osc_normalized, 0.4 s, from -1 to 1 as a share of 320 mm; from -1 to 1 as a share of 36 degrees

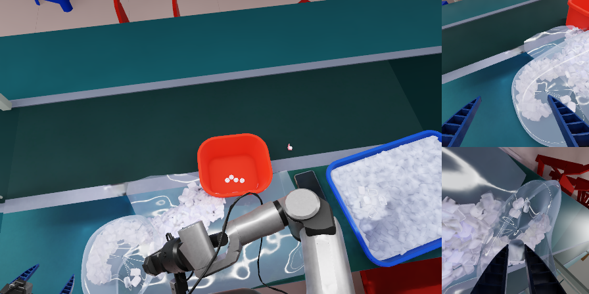R 252 167 128, 3 58 -82, -38 76 52, 21. L 251 418 207, 76 -31 -57, -40 -92 -4, 102. Camera 142 -36 1115, 42 -7 -90, -16 -99 0

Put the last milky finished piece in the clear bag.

[-0.078, 0.146, -0.056, 0.112, -0.099, 0.190, 1.00, 0.000, 0.000, 0.000, 0.000, 0.000, 0.000, -1.00]
